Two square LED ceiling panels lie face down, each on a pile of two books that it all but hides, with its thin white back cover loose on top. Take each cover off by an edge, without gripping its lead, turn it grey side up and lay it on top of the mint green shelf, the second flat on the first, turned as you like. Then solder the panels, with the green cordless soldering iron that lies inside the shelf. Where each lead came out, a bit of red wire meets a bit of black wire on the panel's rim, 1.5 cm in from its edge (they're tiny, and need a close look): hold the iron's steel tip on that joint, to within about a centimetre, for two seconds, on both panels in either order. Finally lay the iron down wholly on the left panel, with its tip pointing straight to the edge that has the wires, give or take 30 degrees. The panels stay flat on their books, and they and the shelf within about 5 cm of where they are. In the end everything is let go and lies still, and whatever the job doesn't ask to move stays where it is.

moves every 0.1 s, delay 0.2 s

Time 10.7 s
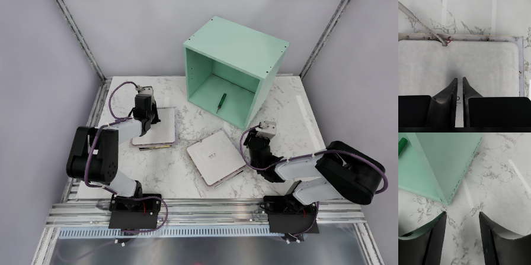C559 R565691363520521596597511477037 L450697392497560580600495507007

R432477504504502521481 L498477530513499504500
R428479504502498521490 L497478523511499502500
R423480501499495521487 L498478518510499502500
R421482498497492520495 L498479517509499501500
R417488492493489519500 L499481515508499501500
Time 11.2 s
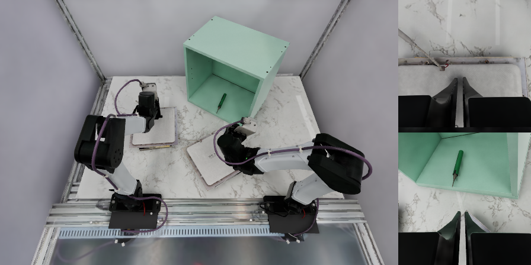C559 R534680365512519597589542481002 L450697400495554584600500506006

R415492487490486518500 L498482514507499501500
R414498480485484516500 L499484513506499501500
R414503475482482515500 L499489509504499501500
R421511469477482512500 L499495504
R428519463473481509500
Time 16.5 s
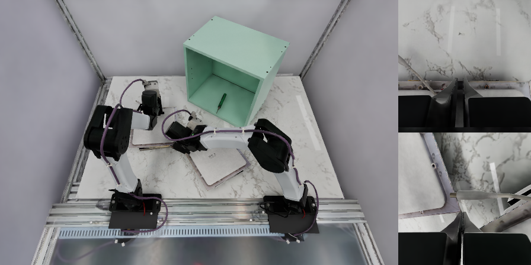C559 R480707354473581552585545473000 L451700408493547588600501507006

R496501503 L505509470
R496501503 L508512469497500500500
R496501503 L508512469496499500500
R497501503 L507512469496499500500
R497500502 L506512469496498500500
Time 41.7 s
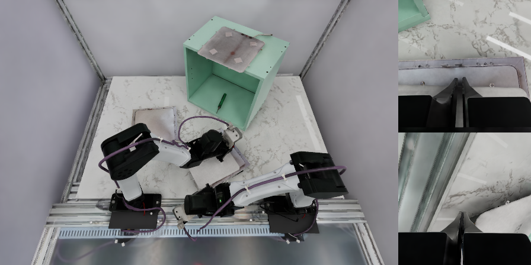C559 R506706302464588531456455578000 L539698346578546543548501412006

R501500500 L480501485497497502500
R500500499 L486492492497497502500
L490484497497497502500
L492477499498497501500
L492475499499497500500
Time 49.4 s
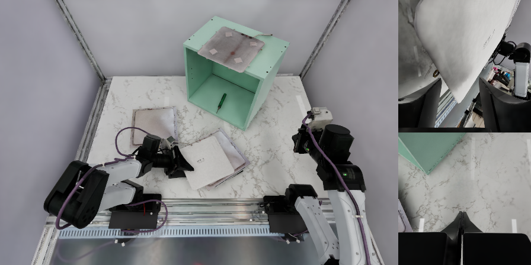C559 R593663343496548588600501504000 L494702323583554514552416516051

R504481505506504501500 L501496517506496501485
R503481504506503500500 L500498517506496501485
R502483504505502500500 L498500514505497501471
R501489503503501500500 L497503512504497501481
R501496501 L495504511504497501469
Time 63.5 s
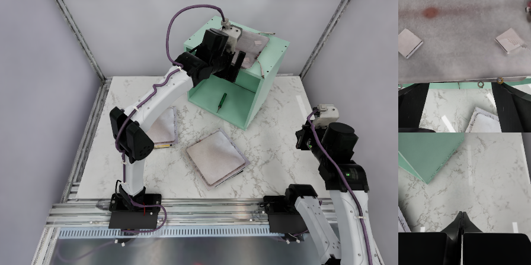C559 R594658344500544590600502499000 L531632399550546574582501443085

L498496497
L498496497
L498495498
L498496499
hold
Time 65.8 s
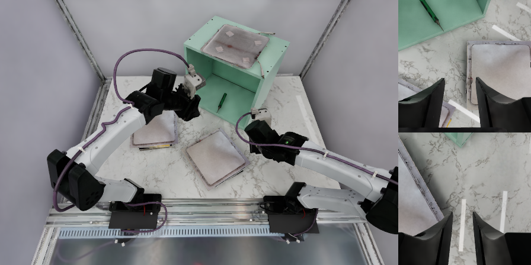C559 R560683348505572570599486507028 L501654363571556542552499414041

R458492579511511497507 L473545441499523501500
R463497581510512499505 L476543443498522501500
R471501585511514502500 L482538451497520500500
R476504587512516505500 L487536456496518500500
R482506582513518508500 L492529465495515500500
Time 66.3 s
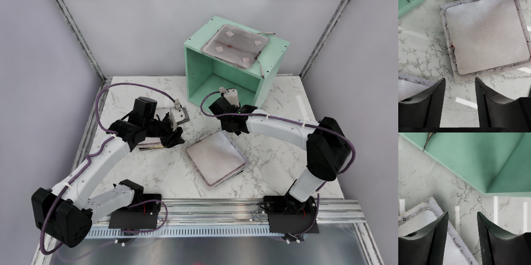C559 R540685376517568572598478498038 L488669343578557527531503405040

R487507578513519510500 L496524471495512500500
R494506564513520511500 L499515480495509500500
R498505553512521512500 L501511485494507500500
R503502534510519510500 L501509489494505499500
R504499522508517508500 L502508490493504499500
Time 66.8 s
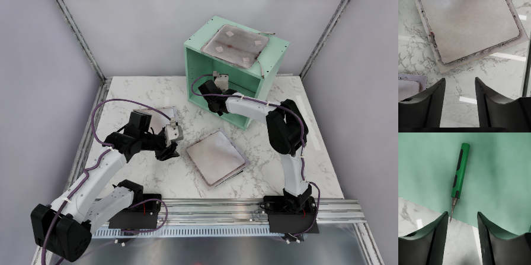C559 R532693404524563574597489478039 L485676334580557519520505402040

R506496510506512504500 L502508491493503499500
R507494507505509502500 L501508491493503499500
R508495504503506499500 L501508492494503500500
R508495504502505498500 L500506494495502500500
R509495504502505497500 L500504496497501500500
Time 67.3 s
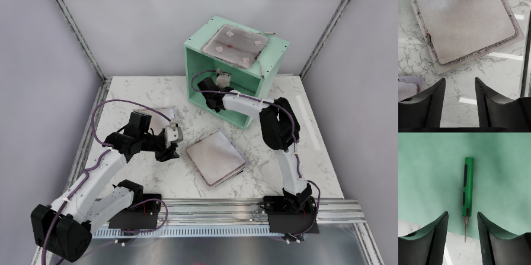C559 R531695410526561575594501466039 L485676333581557516517504402040

R509495504502504497500 L500502498
R508496503501504497500
R507498502500503497500
R505500501 L500499502
R503501499 L500499501
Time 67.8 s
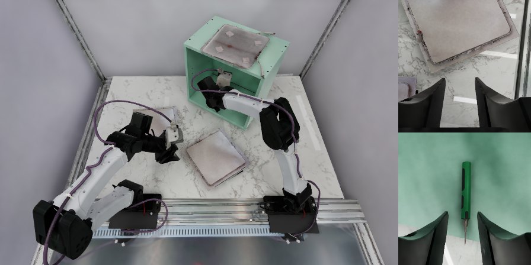C559 R532694411529559575593501463039 L485678331581558512515499401040

R501502498 L500499501
R500501499
R499501499 L500499501
L500499501
L500499501
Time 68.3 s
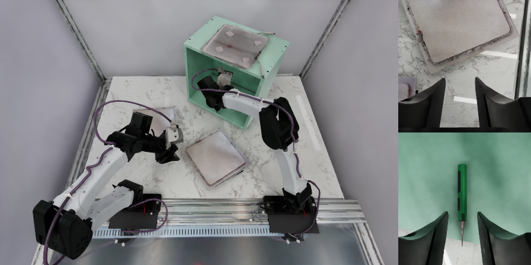C559 R533693411532559574592499461039 L485678331581558512515499401040

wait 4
R502507509
R506513518500501501500
R508518523
R508517526
R504514521
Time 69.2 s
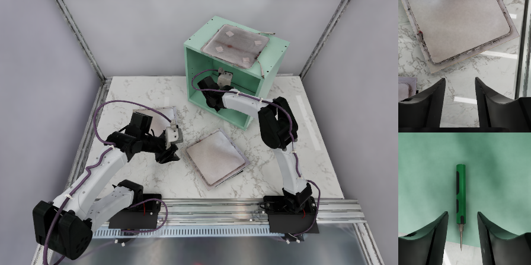C559 R534696413533560573592498460039 L485678331581558512515499401040

R497511517503497503500
R493508513503497503500
R492509511502497503500
R494507507501497502500
R495507505500497501500
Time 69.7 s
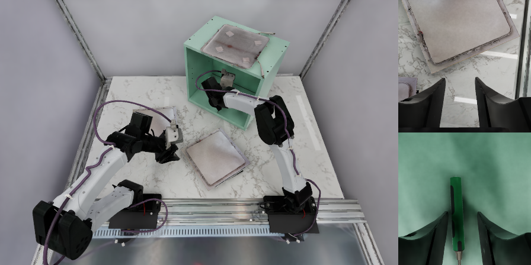C559 R538702418535559573590499457039 L485678331581557512515500401040

R496507503499496501500
R497507502498497501500
R497507501498497501461
R497507501498497501461
R498507501498497500475
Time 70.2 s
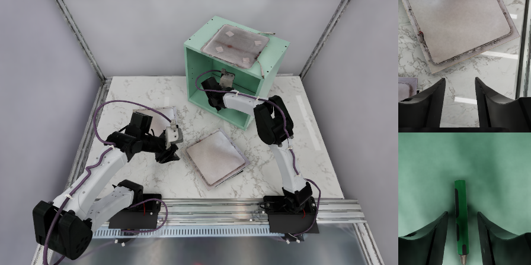C559 R537703419535558574590501457032 L485678332581557513515500401040

R499507500498498500485
R499506499498498500485
R499506498498499500485
R499496496
R498486495
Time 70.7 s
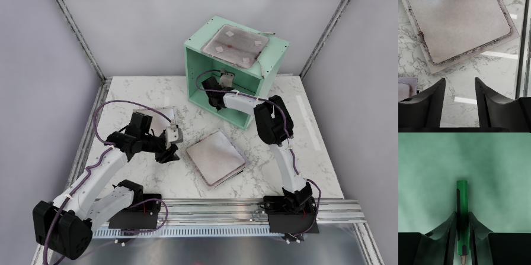C559 R537703420533558575591501459016 L485678332581557513515500401040

R498475493
R497464492
R498461493
R497457495
R498460498505502501490
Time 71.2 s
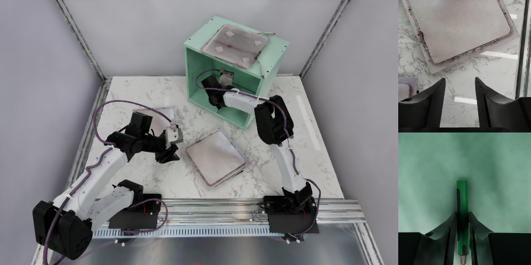C559 R537702419532561572592498461016 L485678332581557513515500401040

R498461500506502502490
R498463501507502503490
R497462502508502503490
R497462503508502503490
R497462503508502503490
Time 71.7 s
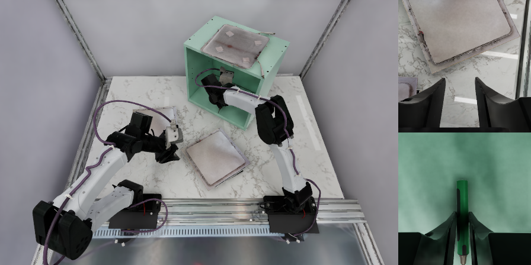C559 R537701417533563570592494461016 L485678332581557513516500401040

R497462503508502503490
R497464503508502503490
R497469503507502502490
R499482502505502501490
R502497501
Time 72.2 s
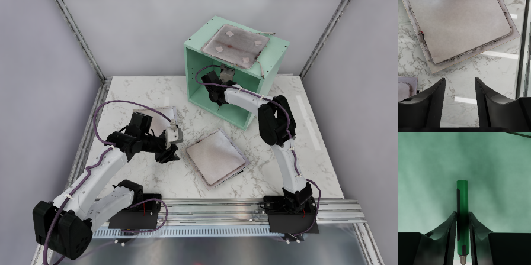C559 R536695418532561572592499461016 L485678332581557513516500401040

R504509499
R504512499498500498490
R503512499
R502512499
R502512499
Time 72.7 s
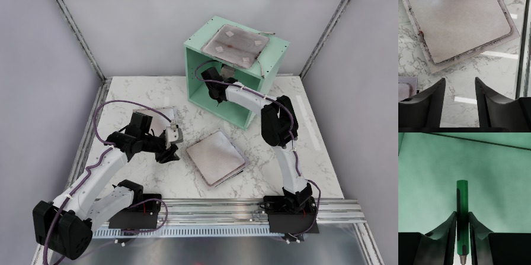C559 R536689419532558575591502460016 L485678332581557513516500401040

R502512499
R502511499
R501509499
R499506500
R498504501
R498503502
R499503502
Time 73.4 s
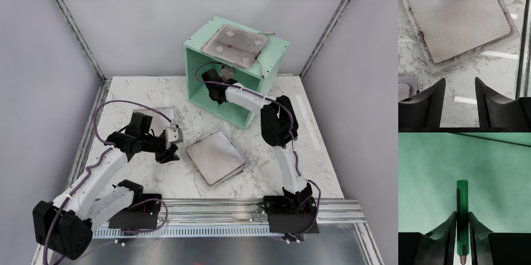C559 R536691418533559574591500460016 L485678332581557513516500401040

R499503501
hold
hold
hold
hold
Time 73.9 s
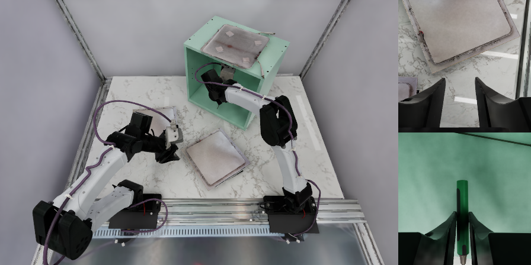C559 R536692418533559574592500460016 L485678332581557513516500401040

R497496498500495498490
R496493496501490495490
R487490483499479494490
R479482470497471494490
R466465456497462499490
R455451450498456504490
R454450443499453508490
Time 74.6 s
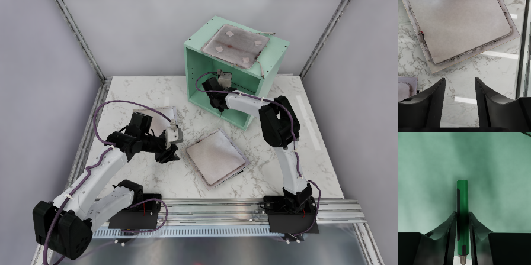C559 R537699411527562573596486476016 L485678332581557513516500401040

R457459438498451509490
R462471432498450509490
R463478428499449509490
R463481426501448510490
R462480425503448512490
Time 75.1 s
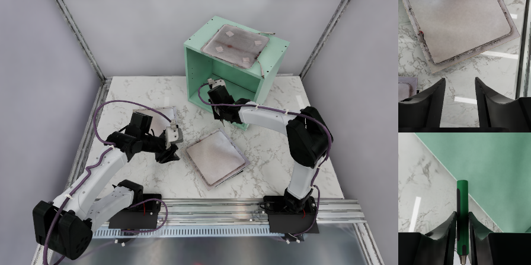C559 R526689388485568572595490529016 L485678332581557513516500401040

R462481425503448513490
R463483425503448514490
R466488431502449513490
R469493435501450512490
R474496449500455511490
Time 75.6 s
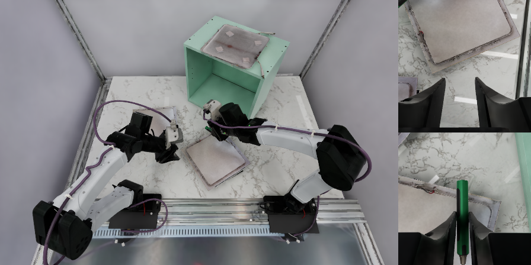C559 R519689361445568549565498576016 L485678332581557513516500401040

R478498459500460510490
R483497471501467510490
R486500479501473510490
R491506486500481508490
R493510490499487506490
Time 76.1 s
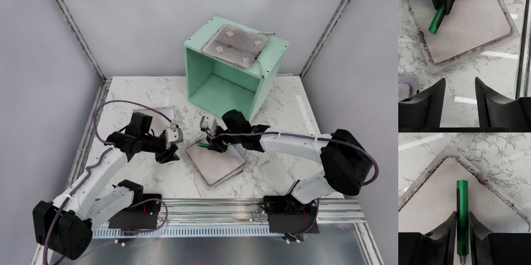C559 R512691347426564520527501596016 L485678332581557513516500401040

R494510490499491505490
R493508492499493506490
R493507493499494506490
R493506494499495506490
R494502494499495506490
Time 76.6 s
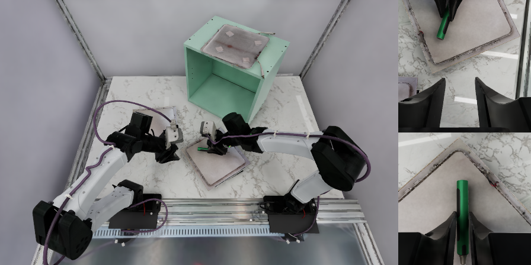C559 R512697346424563513518501598016 L485678332581557513516500401040

R495499493498496505490
R496499492497496504490
R497499492497496504490
R497499492497496504490
R497499492497496503490
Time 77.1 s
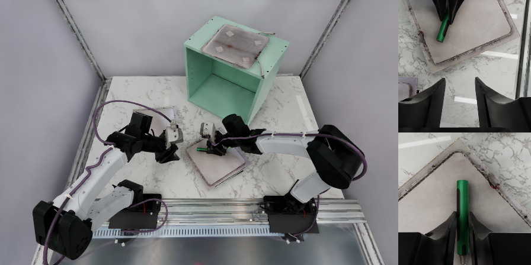C559 R511698346422561513517500599016 L485678332581557513516500401040

R497499493497496503490
R498499494498497502490
R498499497
R499499499
hold
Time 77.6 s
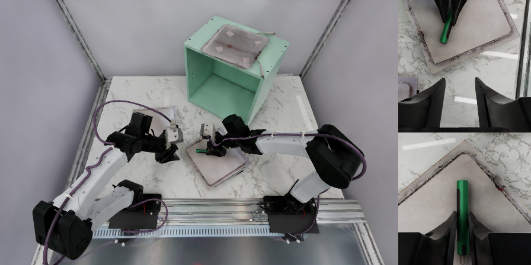C559 R511698344420560510514503599016 L485678332581557513516500401040

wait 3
R500501501
R500503501
R500503501500500500514
R501504500
R501502500500500500513
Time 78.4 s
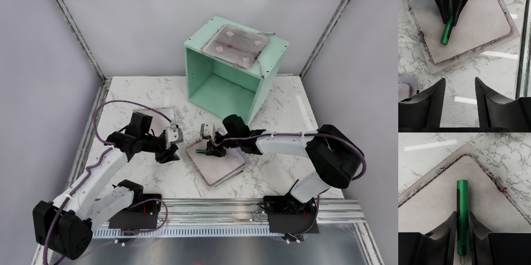C559 R510698344420559509513503599016 L485678332581557513516500401040

R502501499
R502500498499500499511
R503499497499500498511
R503490497499500498508
R503481497
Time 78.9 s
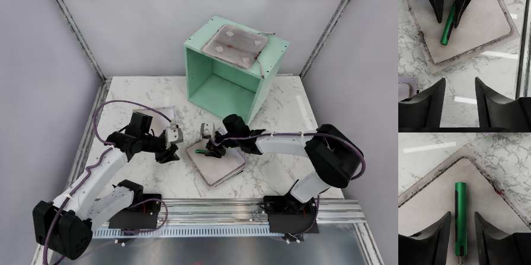C559 R510698345419558509513502599035 L485678332581557513516500401040

R503471497499501499500
R502460499500502500500
R512459499500505502500 L509503507499505500500
R524465496499508503500 L518507513499509501500
R546474494497512503500 L533512522500515500500
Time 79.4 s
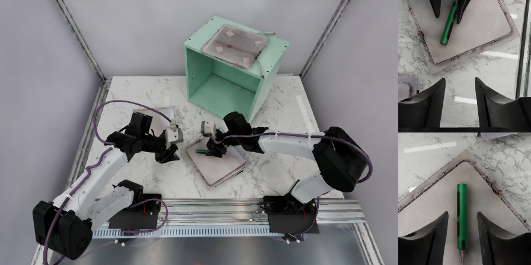C559 R510692344419557510513502599039 L485678332581557513516500401040

R563483492495515503500 L545514531502520499500
R577490489494517504500 L548508535507520496500
R581491487493517505500 L547504535509518493500
R575493480494518506500 L538495527511514491500
R566494475495518505500 L531492521510511491500
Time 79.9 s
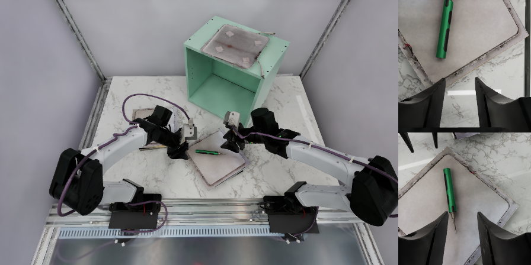C559 R530679347417548528531499595039 L495690337577563493500489401040

R549501469495515503500 L521489514508508492500
R537505469493514502500 L516487510506506492500
R525512474491511500500 L512486508505504493500
R518515478489509500500 L510486506504504494500
R511519485488506499500 L509487505503504495500
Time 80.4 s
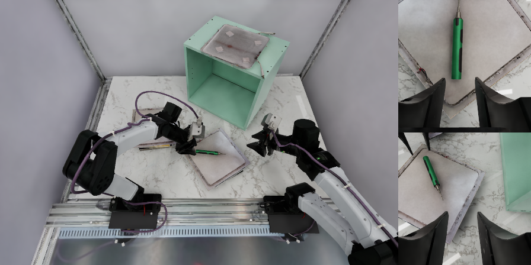C559 R553670342422536551553494585039 L502692342578561490491495401040

R508518489489505498500 L509488504503504495500
R505516491490503498500 L508490503502503496500
R504514493491503498500 L504495500501502497500
R503513493492503499500 L502498500
R503512494493503499500
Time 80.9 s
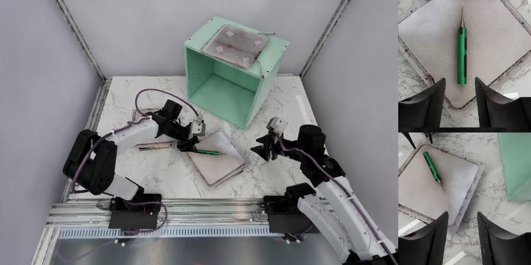C559 R556671339424537553557498582039 L504689344581558489488499401040

R503510495494502499500
R502507496496501499500
R501504498
R500502499
hold
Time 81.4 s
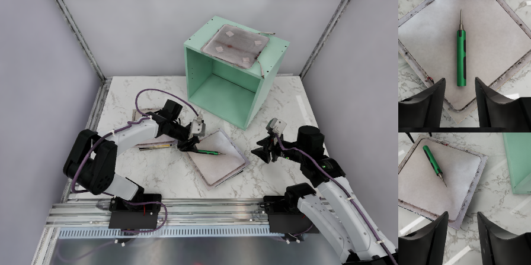C559 R556674338426541553559502581039 L505689344581557489487499401040

hold
hold
L509507499
L519513497
L524519496
L522523497499497502500
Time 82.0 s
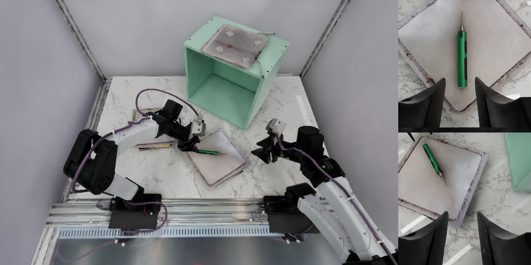C559 R557674337426542552559503581039 L506689344582557488486500401040

L513527500499495503500
L506529502499494504500
L501527503499494503500
L499524502499495503500
L497518501499495503500
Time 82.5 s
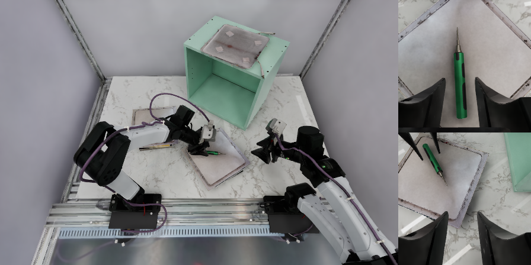C559 R557674337426542552559503581039 L515694342582555485482500402040

L496513501500496503500
L494511500500496504500
L493511499499496504500
L492511498498496504460
L492511498498496504460
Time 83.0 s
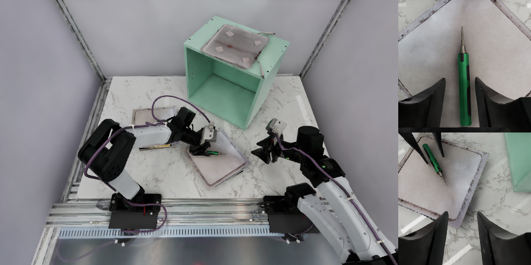C559 R557674337426542552559503581039 L517697343583555487484501401040

L493510498498497504476
L494509497499498504485
L493509497499498504485
L493509497499498504485
L491498498499498504490
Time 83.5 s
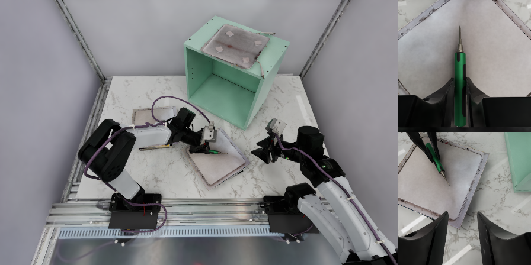C559 R556674337426542552558503581039 L516697343583555488485501401016

L490488498499498504490
L488477498499498504490
L489467498499499504490
L493463502
L496464505
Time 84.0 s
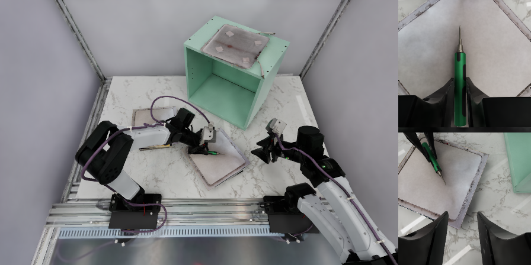C559 R556674337426541552558503581039 L514697341581558488486498401016

L496474504
L496483503
L498485504502500498490
L500484506504500497490
L501483507504500497490
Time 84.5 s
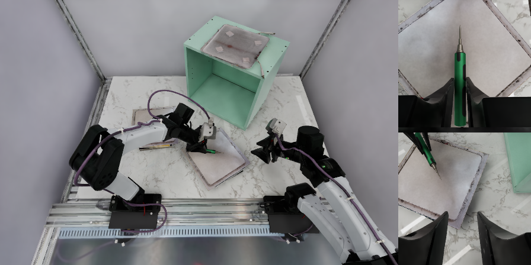C559 R556674337426541552558502581039 L513691341579560487487495401016

L501483507504500497490
L502484506504501497490
L502488505503501497490
L501494501
hold
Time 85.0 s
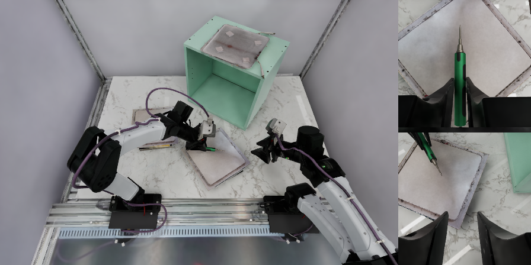C559 R556674337426541552558502581039 L513688342580559489488498401016

L501501498
L501500498
L501500498
L501500498
L501500498
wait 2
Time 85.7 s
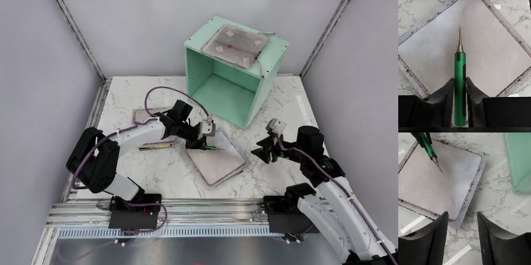C559 R556674337426541552558502581039 L513687343581558489487499401016

hold
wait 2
L494497500500495502490
L489492499499490504490
L478486504499481508490
L467484509498473512490
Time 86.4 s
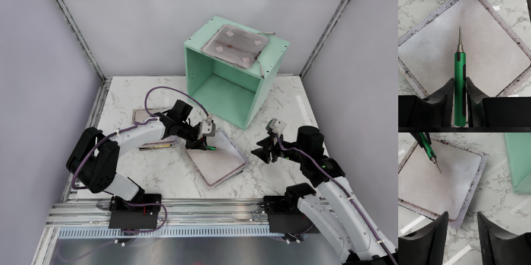C559 R556674337426541552558502581039 L513686342581557489487499401016

L458494514497466517490
L452504518495462522490
L454514517494462523490
L456518517494463523490
L464517516496468521490
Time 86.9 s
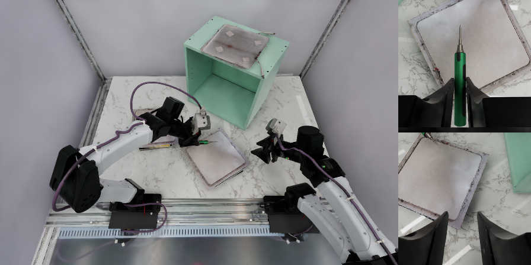C559 R556674337426541552558502581039 L503679345575566510514499401016

L470514514498472518490
L479511511500478514490
L486510509501482512490
L491507508501487509490
L493506507501490507490
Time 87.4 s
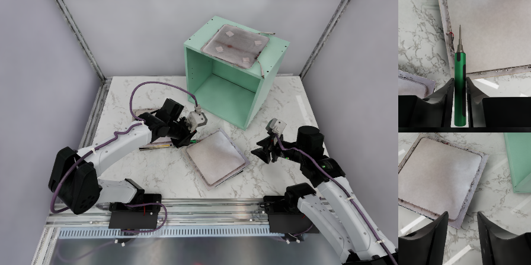C559 R556674337426541552558502581039 L493685348555579525542499409016

L493505507501492505490
L494504506501494505490
L495503506501495504490
L495503506501495504490
L496503505501496504490
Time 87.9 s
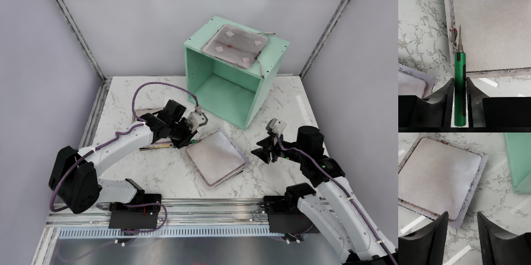C559 R556674337426541552558502581039 L493686348551581528547500412016

L498501504501497503490
L499500502
hold
hold
hold
